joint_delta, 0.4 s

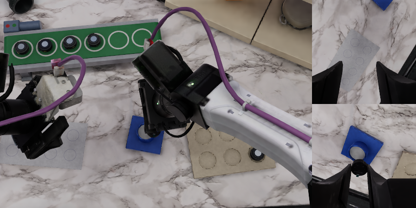R joints 46 110 82 -39 -2 33, 272 18 73, 23 31 -92, 26 -93 -25, 28. L joints -8 69 52 -48 30 43, 241 209 133, 29 -54 -79, -86 -51 4, 55. Camera 23 18 853, 35 0 -94, 3 -100 1

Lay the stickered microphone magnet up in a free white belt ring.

R416404357684286537489 L440465398738632392501
